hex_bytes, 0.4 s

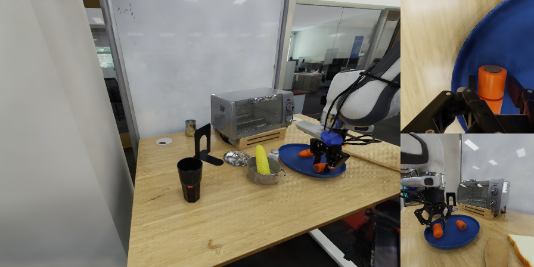R 452 387 510, 0 100 0, -16 0 99, 44. Camera 413, -1 41 91, 100 4 0

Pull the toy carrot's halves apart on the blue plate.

7FD7F66E780080080080A
